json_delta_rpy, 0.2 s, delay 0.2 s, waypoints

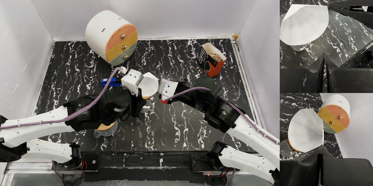R 219 -65 324, 57 81 -14, 65 -33 68, 0. L 152 -1 301, 69 -60 -42, -56 -80 22, 0. Camera -210 -15 952, 52 4 -85, 1 -100 -4

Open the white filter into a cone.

{"right": {"position": {"x": 13.6, "y": 1.4, "z": 8.2}, "rotation": {"roll": 10.1, "pitch": 16.3, "yaw": 1.5}}, "left": {"position": {"x": -1.1, "y": 11.6, "z": -15.5}, "rotation": {"roll": 3.1, "pitch": 0.5, "yaw": 1.3}}}
